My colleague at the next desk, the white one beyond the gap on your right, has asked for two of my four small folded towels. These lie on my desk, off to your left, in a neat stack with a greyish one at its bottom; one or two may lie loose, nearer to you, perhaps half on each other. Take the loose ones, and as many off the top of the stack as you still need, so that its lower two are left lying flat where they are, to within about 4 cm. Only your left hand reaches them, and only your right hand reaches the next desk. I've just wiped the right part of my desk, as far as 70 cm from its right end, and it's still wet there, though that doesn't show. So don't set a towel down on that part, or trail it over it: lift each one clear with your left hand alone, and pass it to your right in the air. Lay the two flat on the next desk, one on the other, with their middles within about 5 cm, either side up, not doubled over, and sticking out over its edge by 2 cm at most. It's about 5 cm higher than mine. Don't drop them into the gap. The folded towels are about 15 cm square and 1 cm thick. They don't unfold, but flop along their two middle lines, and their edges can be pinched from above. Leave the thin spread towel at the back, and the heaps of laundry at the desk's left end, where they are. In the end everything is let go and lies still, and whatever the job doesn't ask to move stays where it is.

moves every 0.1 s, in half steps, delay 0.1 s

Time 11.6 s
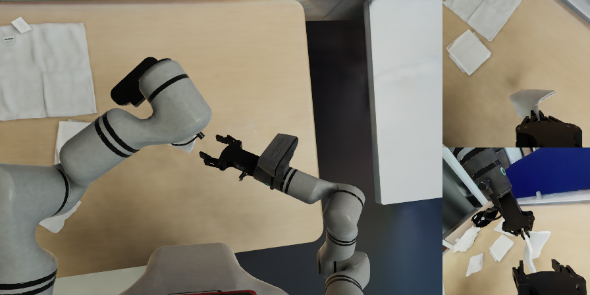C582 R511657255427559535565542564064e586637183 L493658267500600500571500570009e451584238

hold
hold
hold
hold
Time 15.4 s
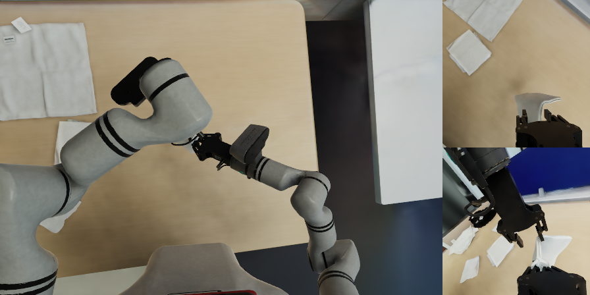C582 R500666260427558536565542564009e581638186 L493658268500600500571500570043e450584238

R548496502498512502492 L460488499
R570494502496518504492e537490457 L444484498
R596496513494530504492e538488445 L424494487
R613492526494538506492 L415504473500494498500
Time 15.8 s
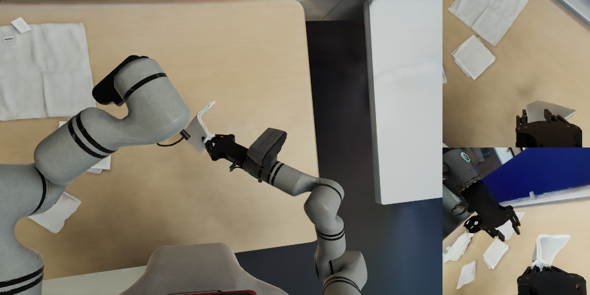C582 R513665261431557544572546553009e585637179 L483656266500600500572500570043e440586238

R619490540494542508492 L411520457500492500500
R618490546494544508492 L410530449500492500500
R618490548494546508492 L412536441498494500500
R618492548492546508492 L410536441498492500500
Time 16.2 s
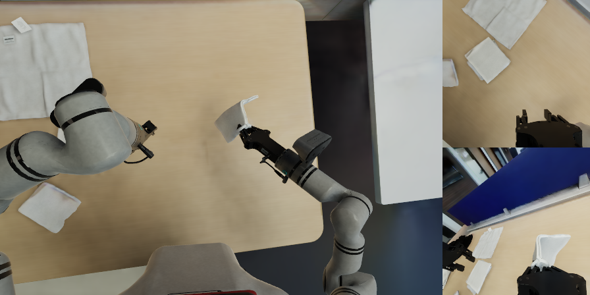C582 R538662271445555562581552526009e589636172 L465661256500600501569499572043e420592233

R620490548492546508492 L412536441498492500500
R618490546494544506492 L414536443500492500500
R615492536494544506492 L416536443500492500500
R615490530494546508492 L414536441500490500500
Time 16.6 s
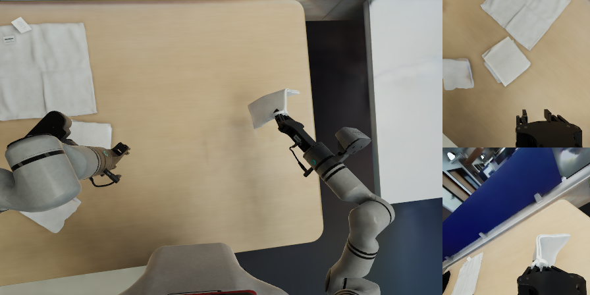C582 R563660280465556575581558494009e589635170 L448669243500600500566500575043e403598221

R613492518496546510492e486508500 L412536441500490500500
R610494508496544510492e484510501 L412536441498492500500e435520400
R606498494494546512492 L412536441500492500500e442516394
R606496488494546510492 L414536437500490500500
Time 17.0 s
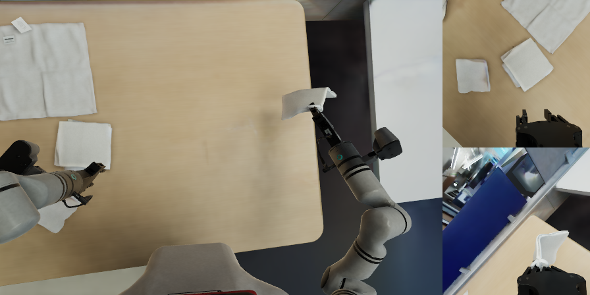C582 R588658282488557581569564466009e588636170 L431676232501600501563499578043e389600202

R603494479496546510492 L412536437498490502500
R603494471498546510492 L412536439498492502500
R603498459496548510492 L416540443500492502500
R600498451496548512492 L418544445500490502500
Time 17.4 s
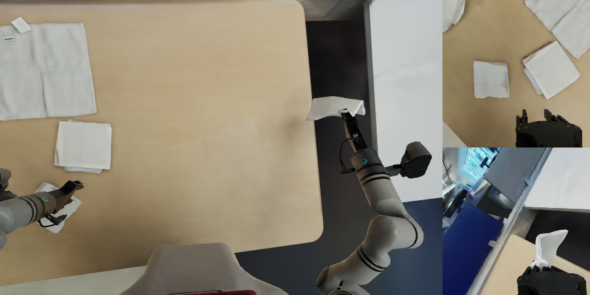C582 R610657276512559580547568443009e586637169 L414684220500600500560499580043e382599180

R600498443498546512492 L427548456498492500500
R600500437498548512492 L435552468498494500500
R598500431498548512492 L453550486e511522464
R596500427498548512492 L470548491e513530480
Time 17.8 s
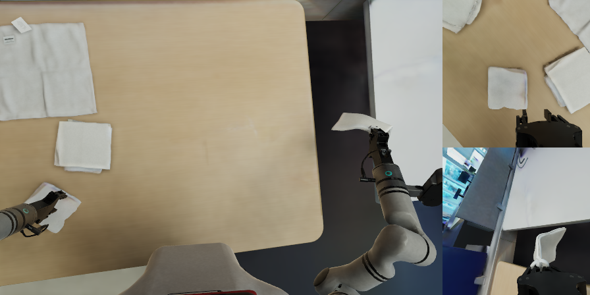C582 R631656263533562571517570431009e585637168 L401694213500600499558501582043e382599167

R598500425498548512492 L486534500
R598498427498548510492 L490520500
R590498433498544510492 L496508500
R582498439498540510492
